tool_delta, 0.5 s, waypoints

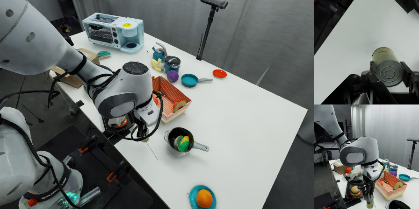R -56 598 358, 1 100 0, 9 0 100, 42. Camera 698, 0 75 66, 100 0 0

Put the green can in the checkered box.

R488550446500500494460
